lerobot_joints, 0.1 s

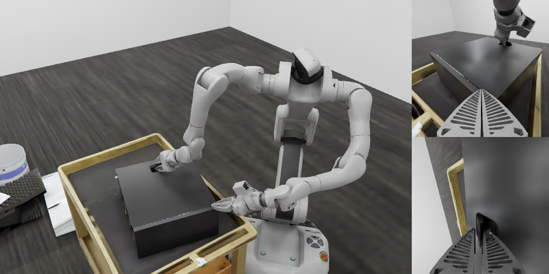R joints 74 -24 156 -114 11 -4 43, 180 -662 198, -41 -65 -64, 56 37 -74, 15. L joints 10 8 61 -80 -15 25 -51, 394 -322 197, -17 -85 -50, -98 19 0, 0. Base. Head -53 44. Camera 1518 -111 1347, -81 -18 -56, -22 98 0
{"right_j1.pos": 74.0, "right_j2.pos": -23.7, "right_j3.pos": 156.1, "right_j4.pos": -114.2, "right_j5.pos": 11.5, "right_j6.pos": -4.0, "right_j7.pos": 43.2, "right_grip.pos": 13, "left_j1.pos": 10.4, "left_j2.pos": 8.5, "left_j3.pos": 60.7, "left_j4.pos": -80.1, "left_j5.pos": -14.9, "left_j6.pos": 24.7, "left_j7.pos": -51.3, "left_grip.pos": 0, "forward.pos": 0.0, "left.pos": 0.0, "turn_left.pos": 0.0, "pan.pos": -52.8, "tilt.pos": 44.3}

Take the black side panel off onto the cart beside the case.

{"right_j1.pos": 73.5, "right_j2.pos": -23.1, "right_j3.pos": 156.0, "right_j4.pos": -114.2, "right_j5.pos": 11.9, "right_j6.pos": -4.0, "right_j7.pos": 42.6, "right_grip.pos": 12, "left_j1.pos": 10.5, "left_j2.pos": 8.4, "left_j3.pos": 60.8, "left_j4.pos": -79.9, "left_j5.pos": -14.8, "left_j6.pos": 24.8, "left_j7.pos": -51.2, "left_grip.pos": 0, "forward.pos": -0.1, "left.pos": -0.1, "turn_left.pos": 0.0, "pan.pos": -52.8, "tilt.pos": 44.3}
